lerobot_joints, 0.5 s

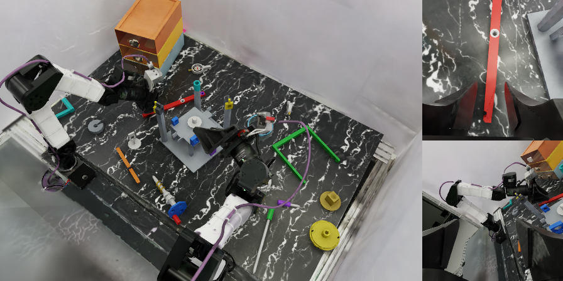R joints 5 66 34 61 -66 77, 240 -117 336, 29 94 18, 65 -5 -76, 90. L joints -7 91 34 19 15 6, 370 221 50, 73 -35 -58, -38 -92 8, 42. Camera -167 -423 1105, 42 31 -85, 60 -80 1
{"right_j1.pos": 4.6, "right_j2.pos": 65.9, "right_j3.pos": 33.7, "right_j4.pos": 60.5, "right_j5.pos": -66.0, "right_j6.pos": 77.2, "right_grip.pos": 100, "left_j1.pos": -6.6, "left_j2.pos": 90.5, "left_j3.pos": 34.3, "left_j4.pos": 18.7, "left_j5.pos": 14.9, "left_j6.pos": 5.6, "left_grip.pos": 47}

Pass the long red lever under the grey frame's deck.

{"right_j1.pos": 4.6, "right_j2.pos": 65.9, "right_j3.pos": 33.7, "right_j4.pos": 60.5, "right_j5.pos": -66.0, "right_j6.pos": 77.2, "right_grip.pos": 100, "left_j1.pos": -7.0, "left_j2.pos": 90.9, "left_j3.pos": 34.5, "left_j4.pos": 24.2, "left_j5.pos": 16.5, "left_j6.pos": 9.6, "left_grip.pos": 47}
